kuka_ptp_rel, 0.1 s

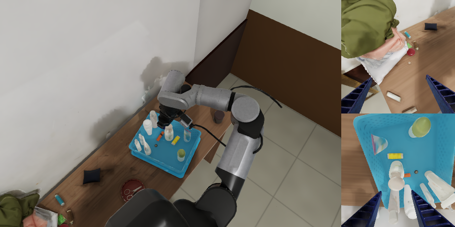R joints -103 -95 91 -98 72 -79 -74, 375 -367 162, 0 0 -100, -17 99 0, 59. L joints 65 51 68 -131 125 53 137, 245 402 204, 73 -35 -59, -43 -90 0, 103. Camera 25 -61 1063, 37 -34 -87, -70 -71 -2

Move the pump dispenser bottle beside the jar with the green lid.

R: PTP_REL {A1 0.57, A2 0.16, A3 0.27, A4 -0.15, A5 0.19, A6 0.84, A7 0.05}
R: GRIP(60.4)
